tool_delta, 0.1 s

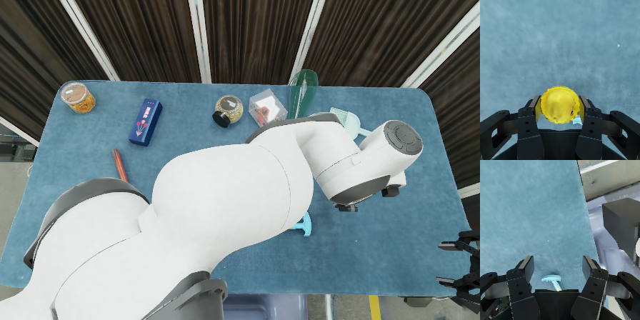R 440 581 6, -24 97 9, -33 0 -94, 60. L 286 713 188, 2 100 -4, -1 -4 -100, 45. Camera 813, 2 93 37, 100 -2 0

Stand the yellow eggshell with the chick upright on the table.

R500500500500500500501 L534488518504497498460
